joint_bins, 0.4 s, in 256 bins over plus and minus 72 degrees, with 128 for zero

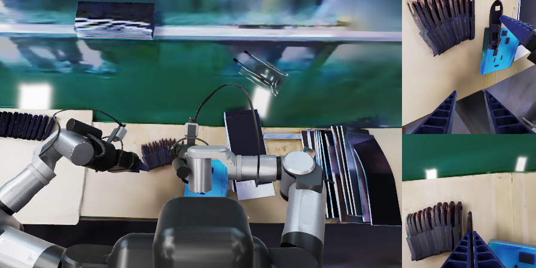R joints -69 -29 77 -102 -34 71 8, 396 38 81, 49 20 -85, 0 -97 -23, 7. L joints -33 74 -37 -109 102 64 61, 304 171 144, -1 -56 -83, -1 -83 56, 41. Camera 76 -20 1268, 30 0 -95, 1 -100 0

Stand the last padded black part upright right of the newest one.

124 143 132 152 127 127 122 0 127 134 129 123 122 134 121 103
